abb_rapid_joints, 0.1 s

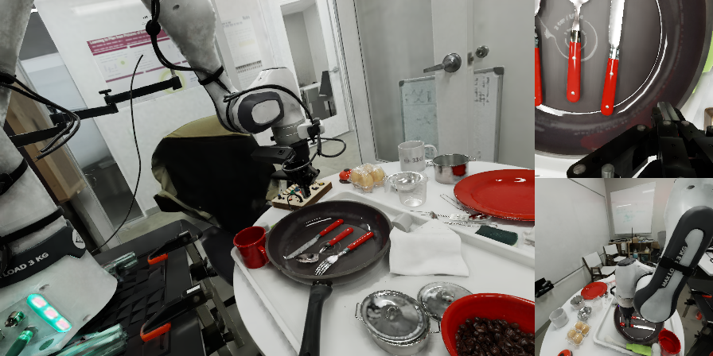R joints 17 37 -3 -123 11 163 -10, 543 129 123, 2 4 -100, -26 97 3, 0. Camera 241 -483 450, 30 89 -34, 87 -40 -28
MoveAbsJ [16.6,37.5,-2.8,-123.5,11.0,162.6,-10.3], vmax, fine, tool0;
g_MoveTo 0.0;

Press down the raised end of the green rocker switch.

MoveAbsJ [21.1,43.2,-4.7,-114.8,9.2,159.6,-6.1], vmax, fine, tool0;
g_MoveTo 0.4;
